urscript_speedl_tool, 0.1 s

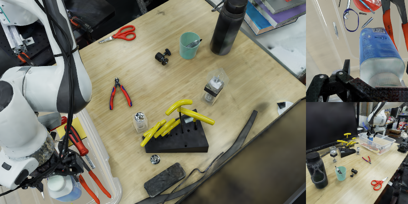R -239 717 118, 6 97 -24, 96 1 28, 87. Camera 823, 1 89 45, 100 -1 0

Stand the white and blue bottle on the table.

speedl(in_tool([0.003, 0.001, -0.004, -0.04, -0.02, 0.01]), a=5)
rq_move(2)
